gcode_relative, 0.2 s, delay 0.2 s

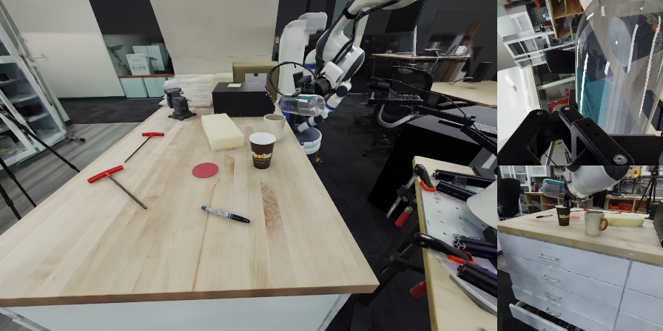R 551 -64 183, 16 97 -20, -26 -15 -95, 66. Camera 329 550 364, 47 -68 -56, -83 -56 -1

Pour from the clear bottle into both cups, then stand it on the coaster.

G91 G1 X0.4 Y-0.3 Z0.1 A0.0 B0.0 C0.0 S25.4
